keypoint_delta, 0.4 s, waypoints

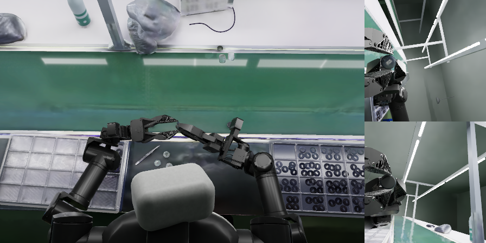R -22 1046 394, -88 -32 35, -27 94 19, 27. L -38 1043 395, 97 -26 4, 10 22 -97, 29. Camera 1245, -1 93 37, 100 1 0

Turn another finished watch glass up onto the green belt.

R521506509491517498500497495 L481499488503510484501503516
